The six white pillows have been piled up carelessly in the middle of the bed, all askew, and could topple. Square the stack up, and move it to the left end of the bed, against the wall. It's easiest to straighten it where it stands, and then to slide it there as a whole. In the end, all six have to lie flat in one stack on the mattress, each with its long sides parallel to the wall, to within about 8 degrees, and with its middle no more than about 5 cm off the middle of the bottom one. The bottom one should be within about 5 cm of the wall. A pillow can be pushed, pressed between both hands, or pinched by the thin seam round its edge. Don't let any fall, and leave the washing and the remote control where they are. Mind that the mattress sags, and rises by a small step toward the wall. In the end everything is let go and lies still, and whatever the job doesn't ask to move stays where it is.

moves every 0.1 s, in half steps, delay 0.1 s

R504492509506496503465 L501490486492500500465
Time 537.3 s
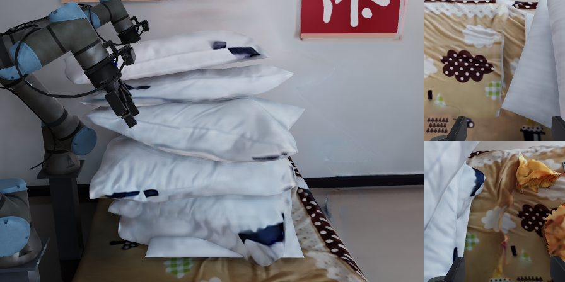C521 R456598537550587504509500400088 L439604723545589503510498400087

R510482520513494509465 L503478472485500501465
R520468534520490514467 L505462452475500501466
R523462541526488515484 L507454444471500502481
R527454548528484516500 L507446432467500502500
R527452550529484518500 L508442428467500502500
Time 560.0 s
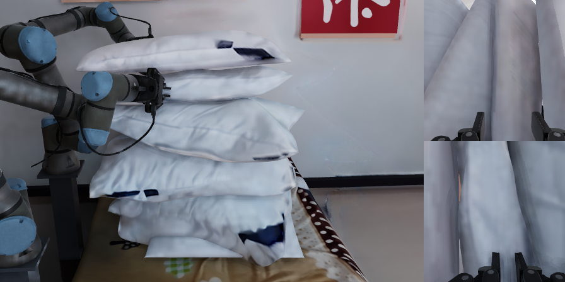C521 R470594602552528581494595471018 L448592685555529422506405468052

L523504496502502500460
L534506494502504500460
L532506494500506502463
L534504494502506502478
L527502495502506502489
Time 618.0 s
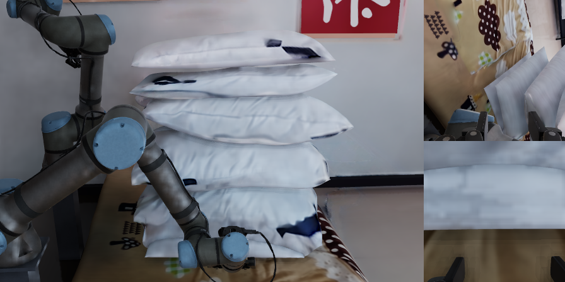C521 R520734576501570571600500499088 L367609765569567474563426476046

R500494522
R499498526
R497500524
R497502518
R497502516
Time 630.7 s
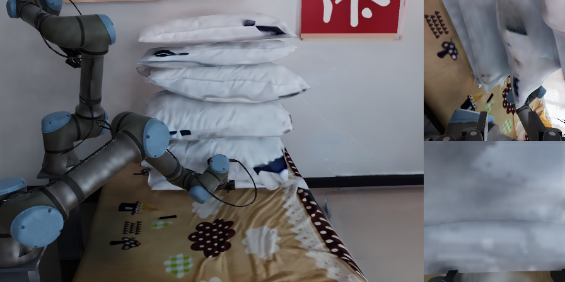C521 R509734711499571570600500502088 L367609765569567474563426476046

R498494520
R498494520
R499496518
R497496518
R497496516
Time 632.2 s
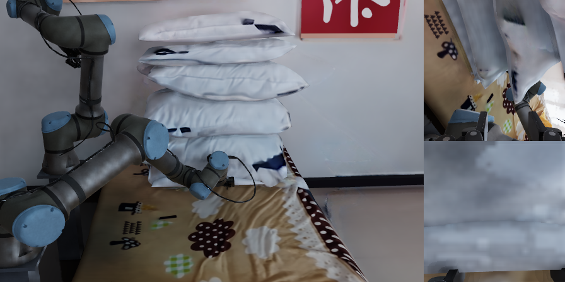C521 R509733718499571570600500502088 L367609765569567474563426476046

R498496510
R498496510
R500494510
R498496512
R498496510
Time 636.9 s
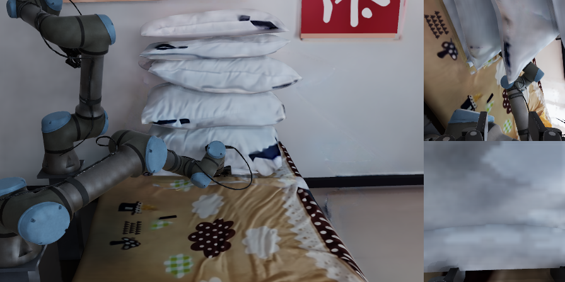C521 R507732744499570571600500501088 L367609765569567474563426476046

R498496510
R498496512
R498496510
R497496507
R497496504
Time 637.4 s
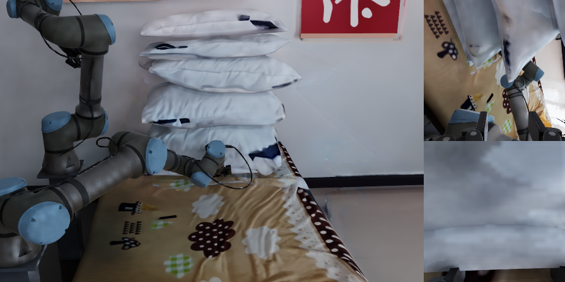C521 R507732745499570571600500501088 L367609765569567474563426476046

R497496504
R497496504
R499494504
R499494504
R499494504
R499494504
R500494492
R500496480
R500494480
R505482474
R505478466
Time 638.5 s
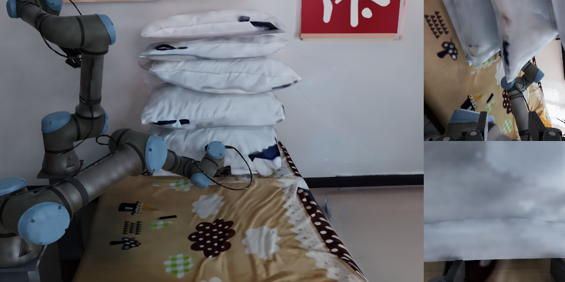C521 R506731742499570571600499502088 L367609765569567474563426476046

R507460444
R507450434
R508432416
R508422408
R508414408
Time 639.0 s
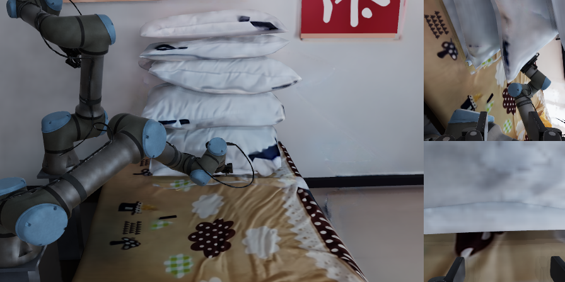C521 R508720726499570571600500502088 L367609765569567474563426476046

R509414414
R507428432
R505440444
R501468472
R501486486
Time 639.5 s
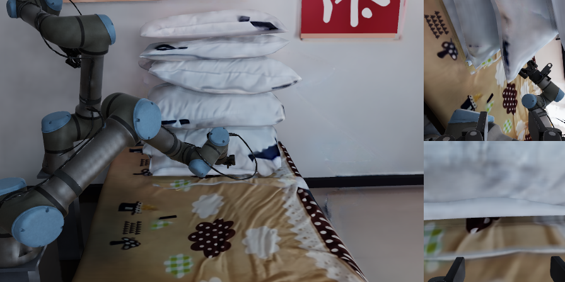C521 R509705712499570572600499502088 L367609765569567474563426476046

hold
hold
hold
hold
hold
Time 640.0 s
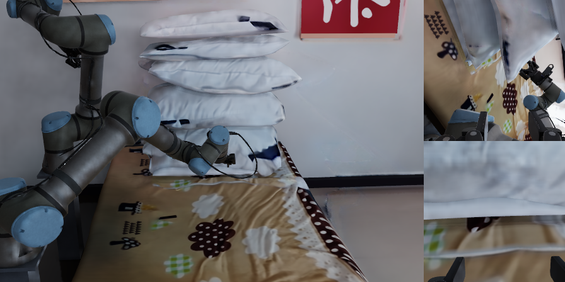C521 R509705712499570571600499502088 L367609765569567474563426476046

hold
hold
hold
hold
hold
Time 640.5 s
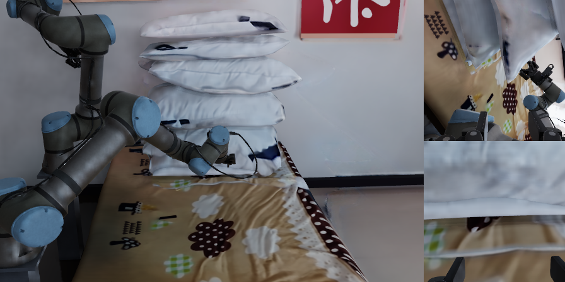C521 R509705712499570571600499502088 L367609765569567474563426476046

hold
hold
hold
hold
hold
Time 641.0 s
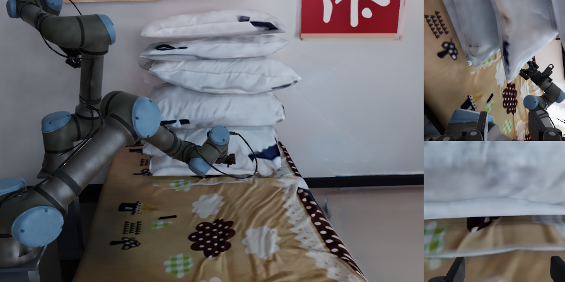C521 R509705712499570571600499502088 L367609765569567474563426476046

done
